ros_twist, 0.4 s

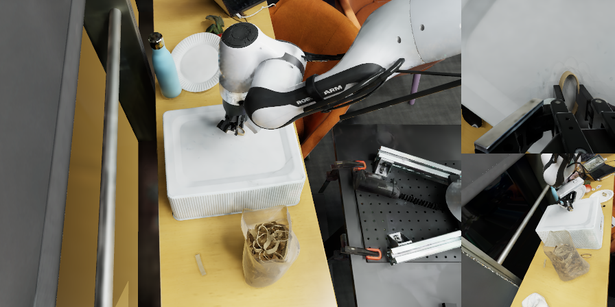R 658 -150 167, 0 0 -100, 58 81 0, 21. Camera 656 355 1009, 2 -45 -89, -100 -4 0

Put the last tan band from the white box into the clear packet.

twist: {linear: {x: -0.018, y: 0.067, z: 0.097}, angular: {x: 0.04, y: 0.02, z: 0.08}}
gripper: {position: 0.000}
